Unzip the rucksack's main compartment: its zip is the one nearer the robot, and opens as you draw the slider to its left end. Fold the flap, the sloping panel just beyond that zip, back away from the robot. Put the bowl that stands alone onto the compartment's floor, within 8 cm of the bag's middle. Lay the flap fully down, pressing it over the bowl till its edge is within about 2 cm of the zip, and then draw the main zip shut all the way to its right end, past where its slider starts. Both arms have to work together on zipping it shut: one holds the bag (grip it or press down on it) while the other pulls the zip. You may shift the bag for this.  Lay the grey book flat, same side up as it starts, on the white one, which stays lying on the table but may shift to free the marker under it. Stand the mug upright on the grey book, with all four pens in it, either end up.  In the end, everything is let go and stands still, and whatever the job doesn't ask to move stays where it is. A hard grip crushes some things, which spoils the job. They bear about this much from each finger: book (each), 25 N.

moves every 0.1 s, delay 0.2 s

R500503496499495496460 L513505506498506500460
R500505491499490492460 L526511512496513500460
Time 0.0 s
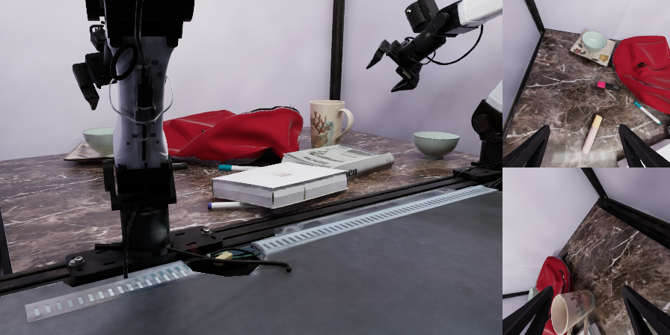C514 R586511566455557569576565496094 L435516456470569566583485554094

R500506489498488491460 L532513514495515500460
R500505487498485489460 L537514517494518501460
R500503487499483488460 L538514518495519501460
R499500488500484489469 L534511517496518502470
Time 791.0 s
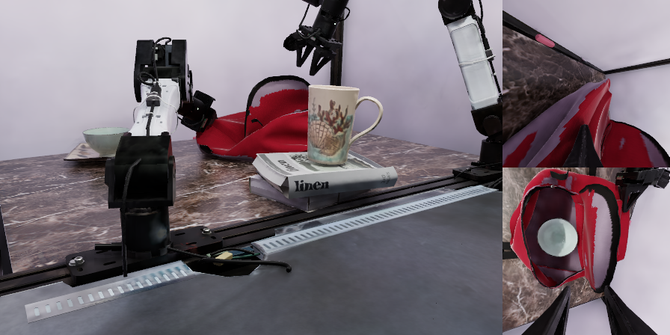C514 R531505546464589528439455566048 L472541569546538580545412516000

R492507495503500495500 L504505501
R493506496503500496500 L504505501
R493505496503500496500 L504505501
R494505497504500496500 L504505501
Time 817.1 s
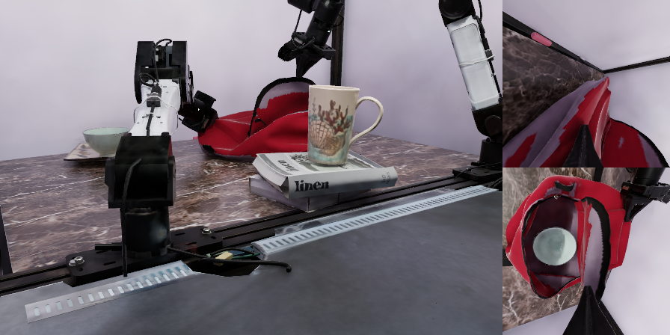C514 R529511543466589531434454560000 L473541569547537580545412515000

R487518517501501499500 L500505500
R485517521501501499500 L501505500
R481510524502501500500 L501505500
R481503526503502503500 L501505500
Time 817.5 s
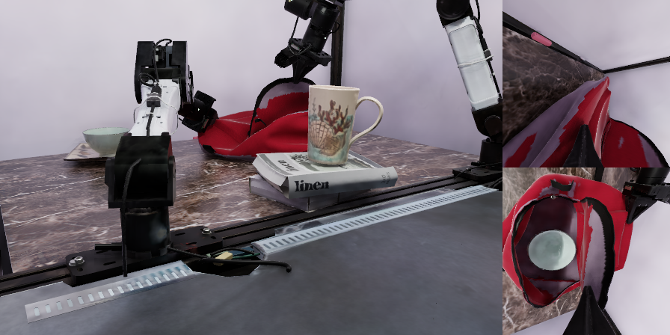C514 R524515545465588531434453559000 L473541569547537580545412515000

R482501527504502504500 L501505500
R486505525503503503500 L501505500
R485507524502503502500 L501505500
R494516513498503500500 L500505500
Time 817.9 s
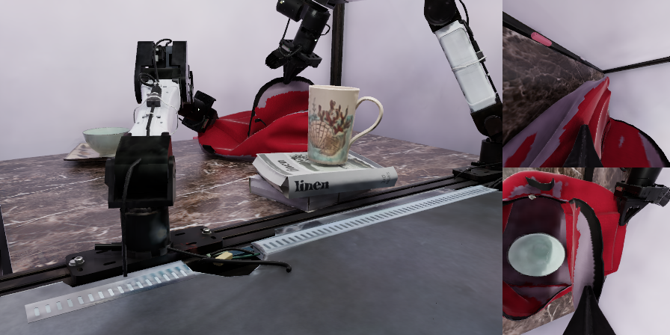C514 R519513549462586533436449557000 L473541569547537580545412515000

R505525503494503497500 L501505500
R512532496493502495500 L501505500
R514536495494502495500 L501505500
R514534496495503497500 L501505500
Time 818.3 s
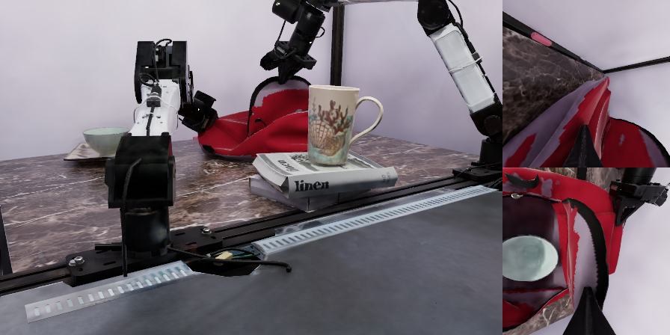C514 R518518550463587532435451558000 L473541569547537580545412515000

R512527498497503499500 L501505500
R509517500498503501500 L501505500
R507510501498503502500 L500505500
R507508501498503502500 L501505500
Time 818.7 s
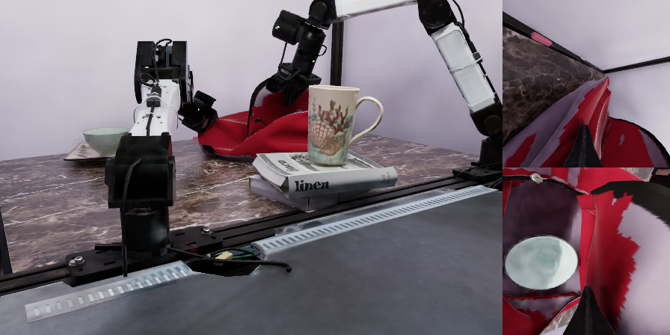C514 R523530547470591528431459560000 L473541569547537580545412515000

R508508501498503501500 L501505500
R508508501498503500500 L500505500
R508507501498503500500 L501505500
R508507501498504500500 L501505500
